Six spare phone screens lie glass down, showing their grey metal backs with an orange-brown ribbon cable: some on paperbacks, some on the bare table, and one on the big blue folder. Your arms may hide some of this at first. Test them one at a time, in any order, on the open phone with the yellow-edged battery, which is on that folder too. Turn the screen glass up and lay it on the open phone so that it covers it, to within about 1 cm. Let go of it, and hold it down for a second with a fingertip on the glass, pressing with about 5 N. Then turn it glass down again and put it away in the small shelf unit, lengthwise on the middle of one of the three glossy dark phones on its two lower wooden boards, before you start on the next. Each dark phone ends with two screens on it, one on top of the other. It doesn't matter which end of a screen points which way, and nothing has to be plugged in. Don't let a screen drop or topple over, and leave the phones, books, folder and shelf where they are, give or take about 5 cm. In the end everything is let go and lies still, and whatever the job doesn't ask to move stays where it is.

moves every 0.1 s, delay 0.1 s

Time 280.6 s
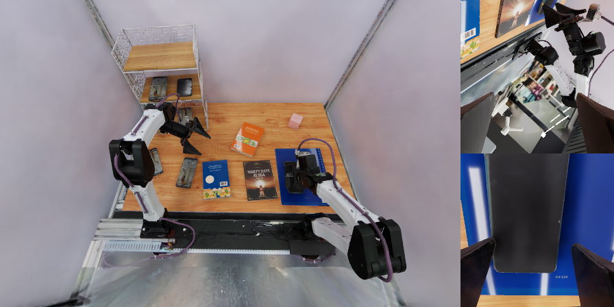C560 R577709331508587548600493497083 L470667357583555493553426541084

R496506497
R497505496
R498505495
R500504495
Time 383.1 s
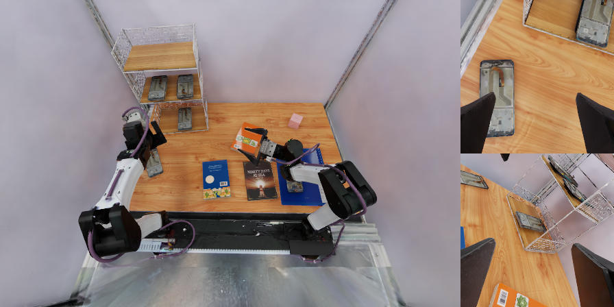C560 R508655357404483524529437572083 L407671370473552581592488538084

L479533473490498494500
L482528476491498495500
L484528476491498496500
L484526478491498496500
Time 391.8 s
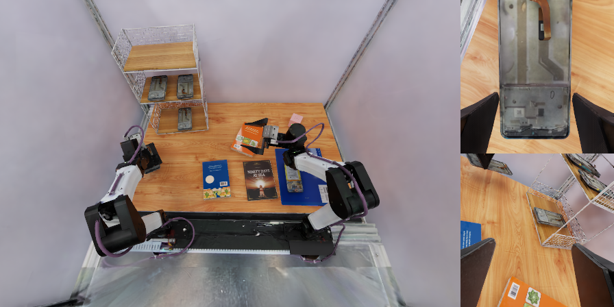C560 R510653361402493517518450584083 L400694353475574563591496541076

R477512500500502502500 L553481490484503473490
R482512499 L541489490487501479490
R489510499 L541488490487501478490
R494507499 L543484492487501477490
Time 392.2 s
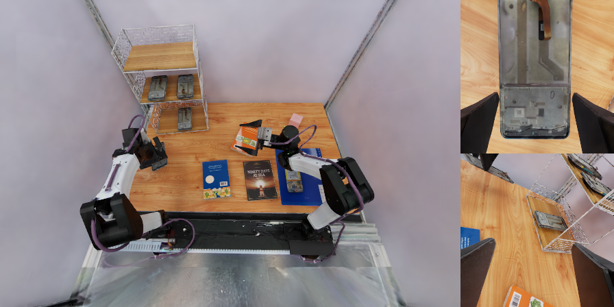C560 R504655361402492517519450584083 L411689353491583555591484539076

R496506499 L536483496490501481490
R496506498 L539478500491502480490
R497506498 L542476498490502479490
R498505498 L535478498492502482490
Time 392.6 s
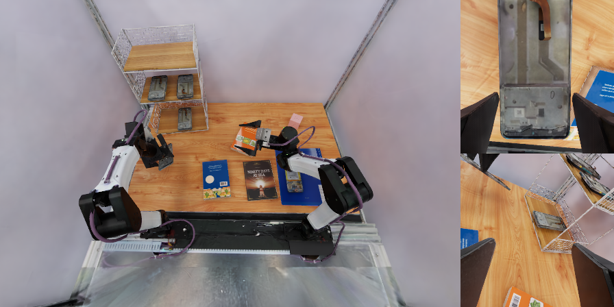C560 R503656361402491518520450584083 L421686352508589544587472541076

R498505498 L539476500491502480490
R498505498 L541474498490502478490
R498505498 L535477499491501481490
R498503499 L539474499491502479490
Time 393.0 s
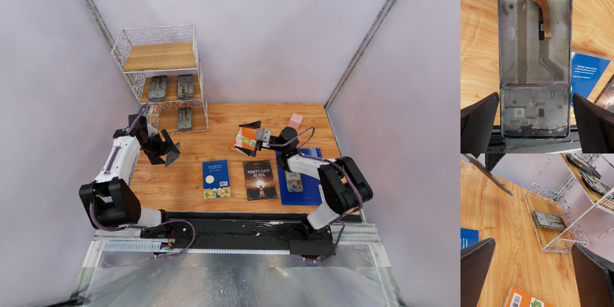C560 R503656361402491519521450584083 L429682353520590538583464542076

L543472497489502478490
L536475497491502481490
L540473499491502479490
L542471497489502477490
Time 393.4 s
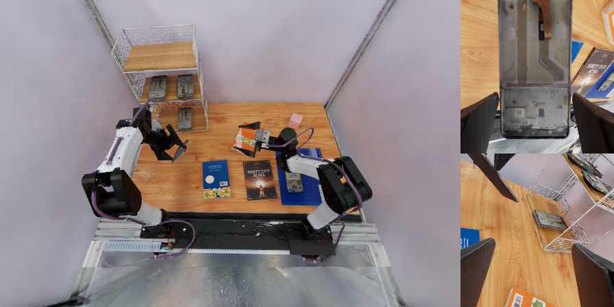C560 R503657361402491519521450584083 L438677355535589530577454544076

L535474497491502481490
L540471498490502478490
L542469496488502476490
L548463498486502473490
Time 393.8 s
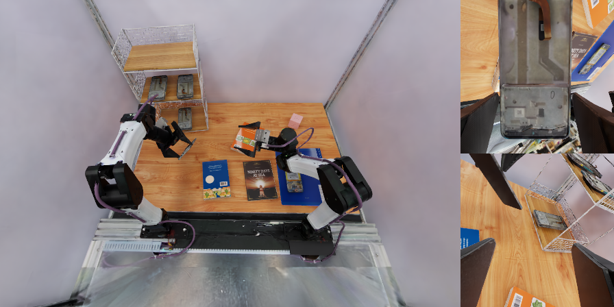C560 R503657361402491519521450584083 L447673356550584522570446547076

L552461500485503471490
L553460498485503470490
L553458497484503469490
L552456498483503469490
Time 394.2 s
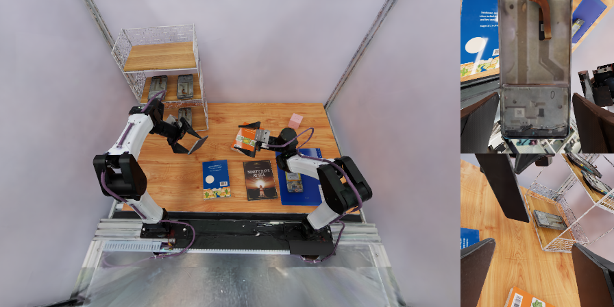C560 R503657361402491519521450584083 L460667359567573512559438551076

L549456499484502470490
L538462499487501475490
L532465497488501478490
L527466499491501480490
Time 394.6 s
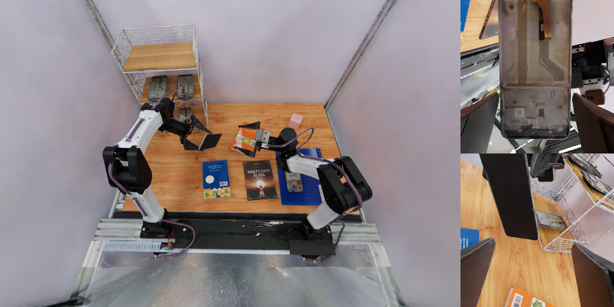C560 R503657361402491519521450584083 L472661359581559502547434559076

L526468501492502481490
L524470500493502482490
L519473500494502485490
L516475498495502487490
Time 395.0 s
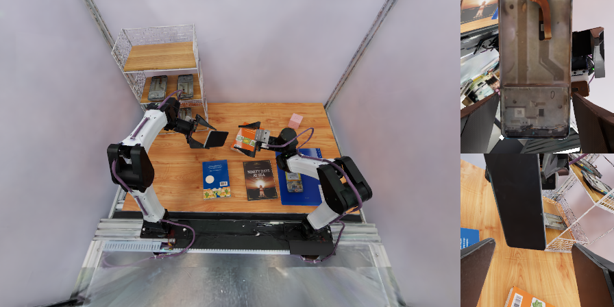C560 R503657361402491519521450584083 L479658360587550498540433563076

L515477497496502488490
L515478497496503489490
L515479496496503489490
L514481495495503490490
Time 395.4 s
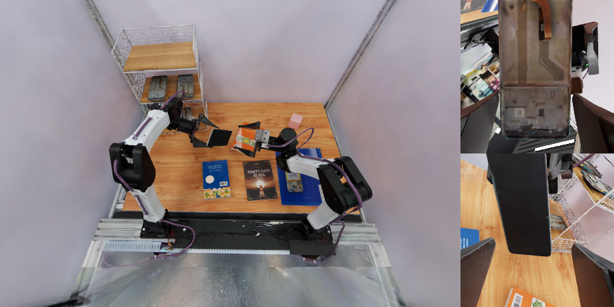C560 R503657361402491519521450584083 L482656360589546496537433565076

L511482496496503491490
L509483495497503491490
L507484496497503492490
L506483496498502492490
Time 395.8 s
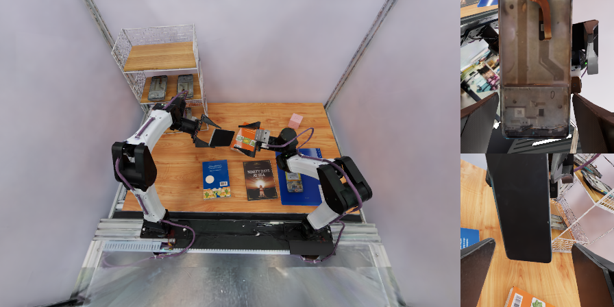C560 R503657361402491519521450584083 L484656360590544494537434565076

L505482496498502493490
L505482496498502493490
L505482496498502493490
L505482495498502493490
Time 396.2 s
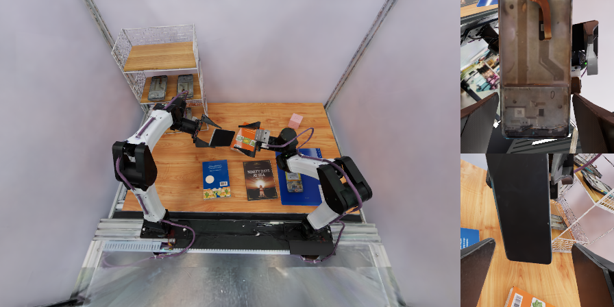C560 R503657361402491519521450584083 L484656360590543493536434565076

L504484496498502493490
L503488496498501495490
L501492497498501497490
L500497498
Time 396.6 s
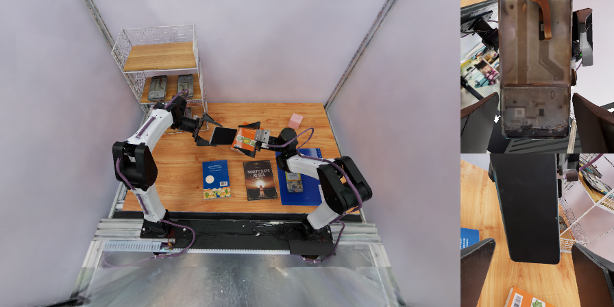C560 R503657361402491519521450584083 L485652359592538492534432565076

hold
hold
L500502500
L500502501
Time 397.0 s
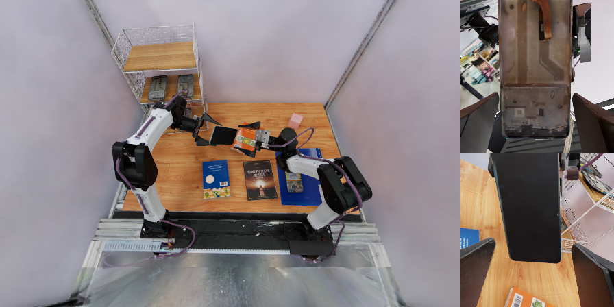C560 R503657361402491519521450584083 L486651359593537491533433566076

L500502501
L500502501
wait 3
R498500501
R496501503
R492502505
R488503508499500499500
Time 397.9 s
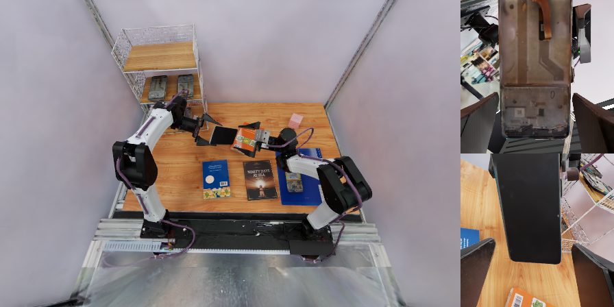C560 R503657361402491519521450584083 L486651359592537491533433566076

R486500511
R486496513502501500500
R489496512
R491499510
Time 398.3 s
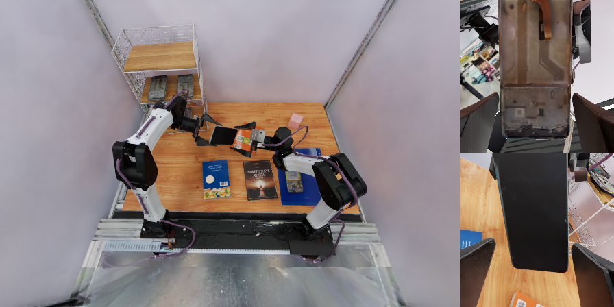C560 R499659362402493517518451585083 L486651359592537491533433566076

R494500507502502501500
R495498506503503502500
R495497506508505502500
R496496506513508503500
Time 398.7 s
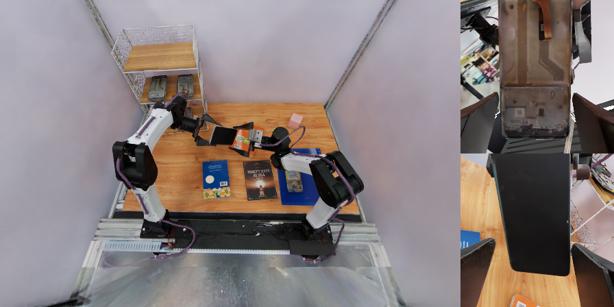C560 R497660363402493518519450585083 L486651359592538491534433566076

R497498506517510503500
R499502506518511503500
R502504506516511503500
R503502506515511502500
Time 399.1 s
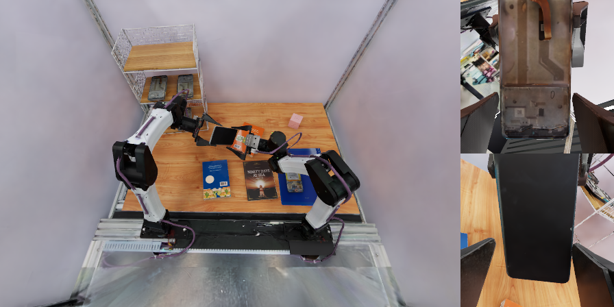C560 R495661363403489522524441577083 L486651359592538491534433566076

R504501504511509502500
R503501504508507501500
R503500504505505501500
R503500503503504501500
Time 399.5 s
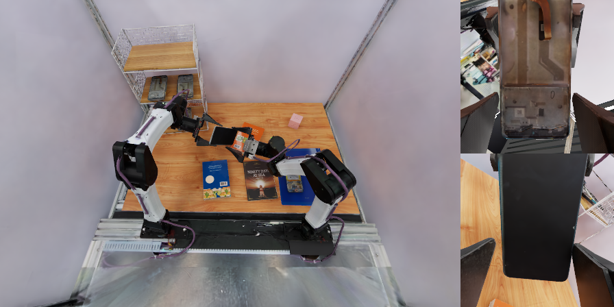C560 R495662363404486526529434570083 L486652359592538491534433566076

R503500503502503501500
R503501502502502501500
R503501502
R502501501
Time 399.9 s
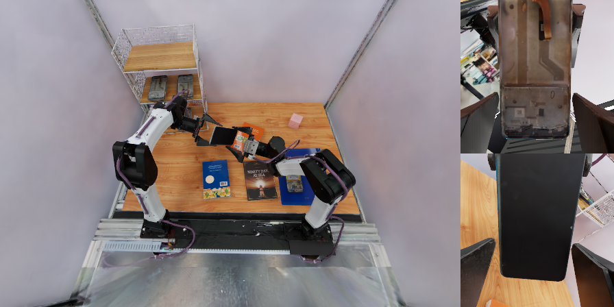C560 R495662364405485527530433568083 L486652359592538491534433566076

R502500502
R501499501
hold
hold
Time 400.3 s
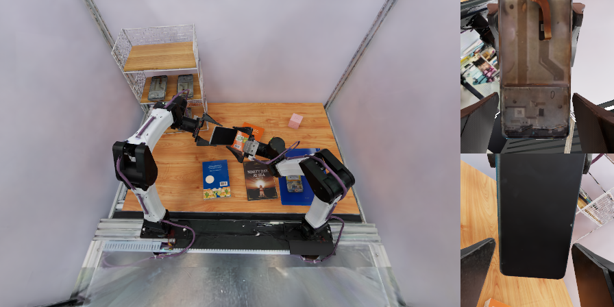C560 R495662364405484528531432567083 L486652359592538491534433566076

hold
hold
R501501501499500500477
R501500501499500500477
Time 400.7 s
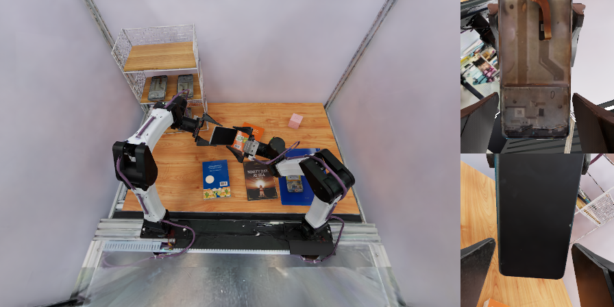C560 R495662364405484528531432567081 L486652359592538491534433566076

R501500501499500500483
R501500501499500500486
R501500501499500500486
R501500501499500500486
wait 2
L499500500500499500514
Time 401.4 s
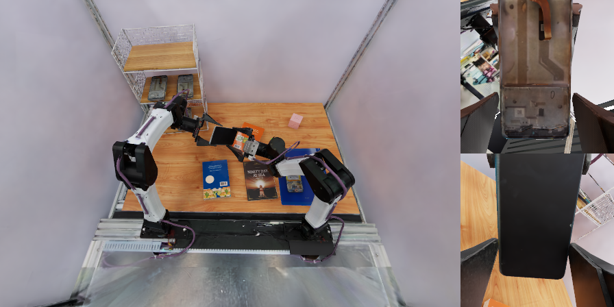C560 R495662364405484528531432567076 L486651359592538491534433566076

L499500500500499500509
L499500500500500500508
L499500499
L494501499498499500500
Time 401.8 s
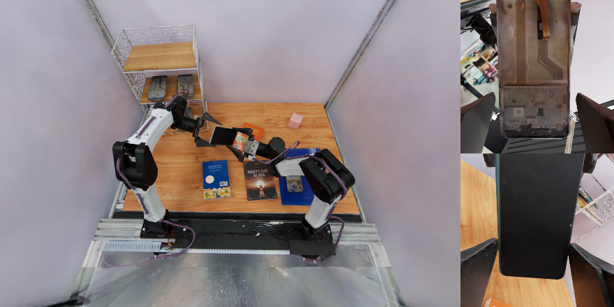C560 R495662364405484528531433567076 L486651359592538491534433566084

R500498499 L490501501
R506498499499501500490 L485503504
R511497499498503500490 L481505506500500501500
R517502496493507499490 L477514508504502504500
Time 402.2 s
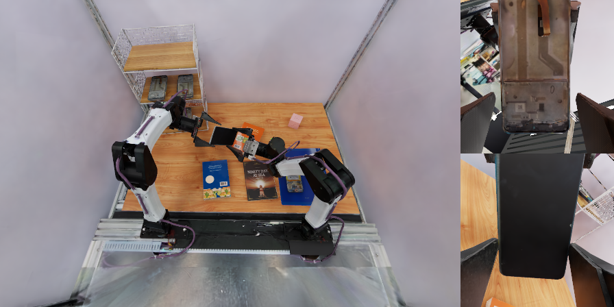C560 R496663364405485528531434568076 L484651359592538492533432566084

R520502493490510500490 L474525506508504507500
R522502491486515500490 L474535495513508511500
R523504491484518500490 L473543487517510515500
R524510492481520498490 L476543483519510516500
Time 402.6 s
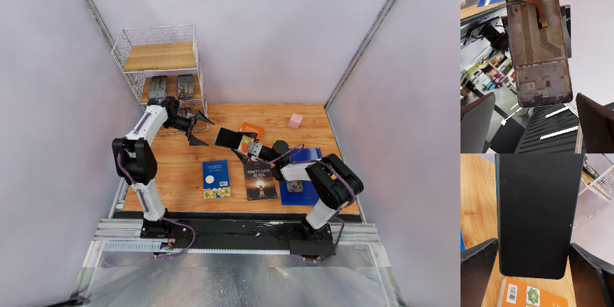C560 R502667362408491538536441573076 L477655362591541494536428559084

R525515492480521497490 L478543483517510516500
R527518493479522497490 L483530485513507513500
R529520493478522497490 L488516490512505509500
R530521490478522497490 L492506492509503506500
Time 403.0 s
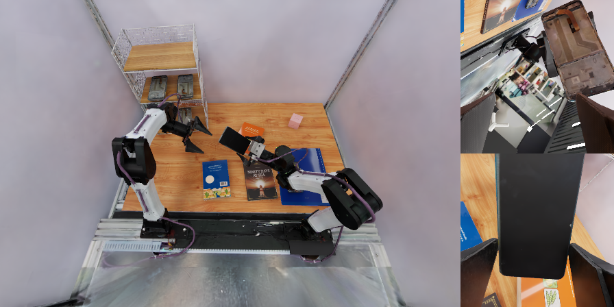C560 R509670359417503555548454575076 L472666359586550492548426547084

R531520488478522497490 L493504494506502505500
R531520485478522497490 L494504495504502505500
R531520484478522497490 L494505495502501505500
R531520484478522496490 L495504495502501504500
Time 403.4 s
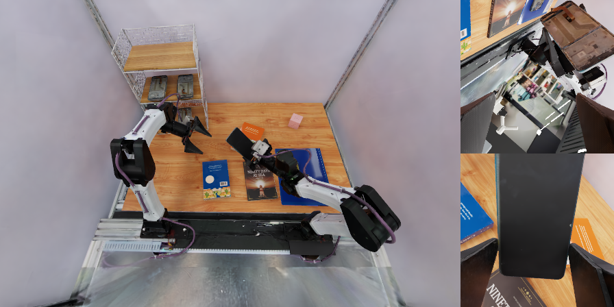C560 R516675356428516568560466572076 L472666358585552493549424543084

R531521483478522496490 L495503495501501504500
R531520483479522496490 L497501496
R530516483480521497490 L498500497
R529510485481521498490 L499500498
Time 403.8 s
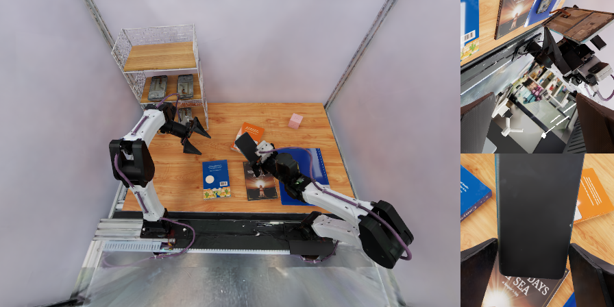C560 R526682350446537575574480564076 L470667357583555494553425540084

R527504486483521499490
R525498487484521500490
R523497487485520500490
R524497486485520500490
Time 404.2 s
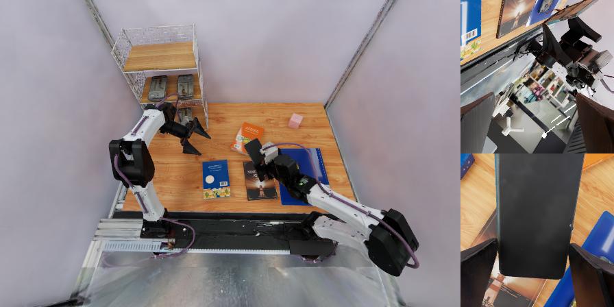C560 R535688344462554575585489551076 L470667357583556493553426540084

R524498486484520499490
R525499486484520499490
R525499486484521499490
R526500486484521498490
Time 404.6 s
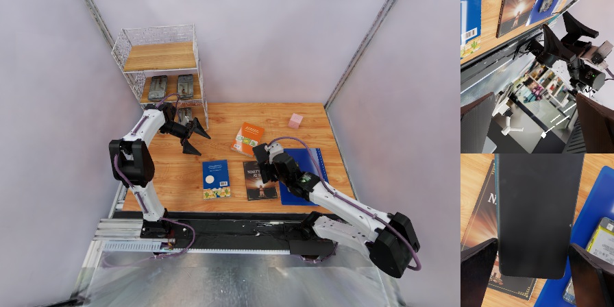C560 R542690339476568570593495537076 L470667357583556493553426541084

R527502486484521497490
R527503486483521497490
R527504486483520497490
R520500491489515498490
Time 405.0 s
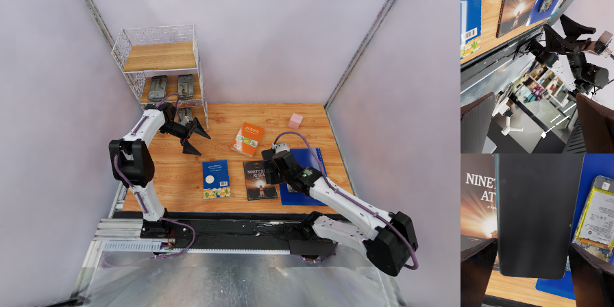C560 R549693335491580560598498519076 L470667357583556493553426541084

R515499497492513499490
R510498502495511500490
R507500506497509500490
R505502507499506500490
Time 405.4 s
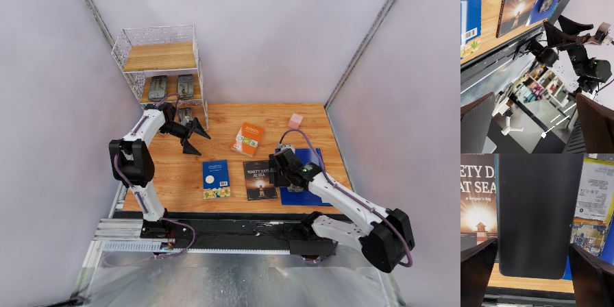C560 R555695333500586552600497505076 L470667357583556493553426541084

R502502506501503500490
R501503505
R500502505
R501505503501501500490
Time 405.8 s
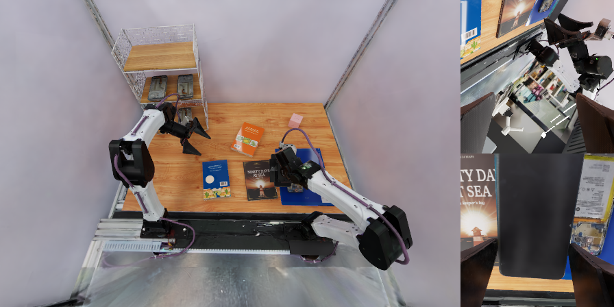C560 R556696333502586550600497501076 L470667357583556493553426541084

R503507500499500499490
R503509499
R503508499
R501505500
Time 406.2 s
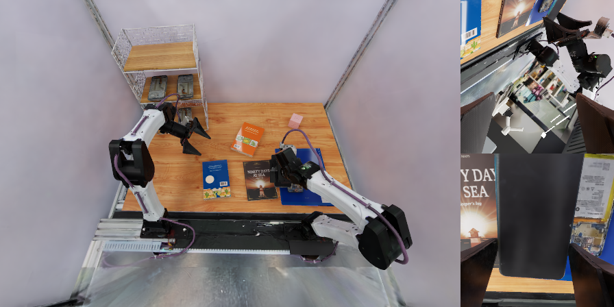C560 R556698333503587550600497500076 L470667357583556493553426541084

R500502501
R499501502
R500501502
R500501502
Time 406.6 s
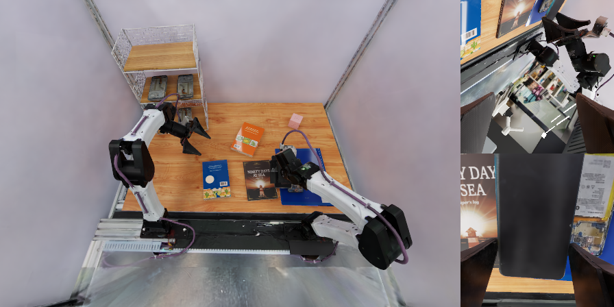C560 R557699333503587549600497500076 L470667357583556493553426541084

hold
hold
hold
hold
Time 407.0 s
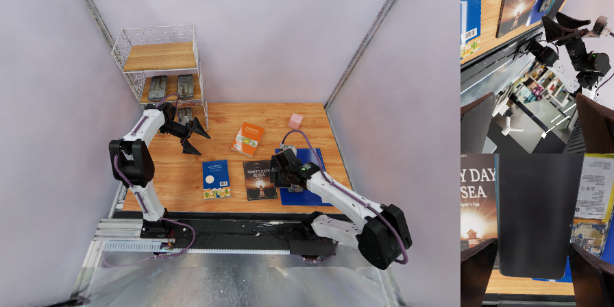C560 R557699333503587550600497500076 L470667357583556493553426541084

hold
hold
R504501497498497499490
R508502496497494499490
